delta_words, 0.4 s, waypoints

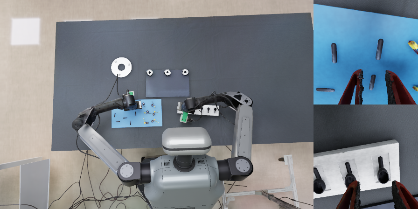R 177 1417 165, -5 100 1, -97 -5 23, 29. L -145 1436 172, 1 100 0, 99 -1 16, 21. Camera 1482, 0 99 13, 100 0 0

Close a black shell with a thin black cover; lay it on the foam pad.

R left 11 down 3 away 11 ccw 10 tipright 2 close 1 L right 4 down 4 away 15 ccw 1 close 1
